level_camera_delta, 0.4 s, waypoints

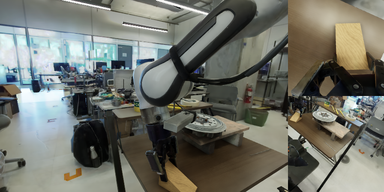R 87 323 383, 26 94 -21, -62 -1 -78, 61. Camera 358, 0 20 98, 100 -2 0

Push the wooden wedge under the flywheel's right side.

R509404504500504499460
